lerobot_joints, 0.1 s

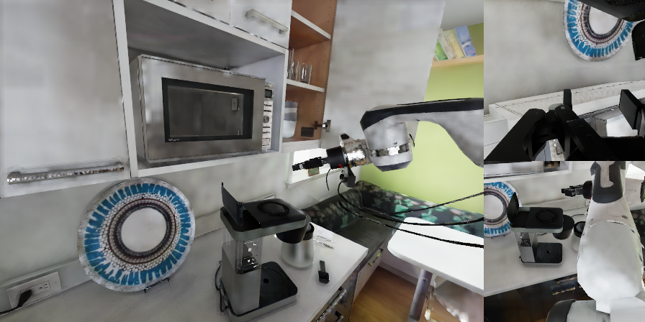R joints -55 -27 40 -123 92 120 -85, 620 71 477, 72 60 -34, -59 79 14, 52. Camera 137 613 647, 83 -52 -21, -53 -85 3
{"j1.pos": -55.3, "j2.pos": -27.1, "j3.pos": 39.7, "j4.pos": -123.4, "j5.pos": 92.1, "j6.pos": 119.9, "j7.pos": -85.1, "grip.pos": 60}

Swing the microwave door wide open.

{"j1.pos": -55.3, "j2.pos": -20.6, "j3.pos": 40.5, "j4.pos": -115.1, "j5.pos": 90.6, "j6.pos": 115.9, "j7.pos": -89.1, "grip.pos": 60}
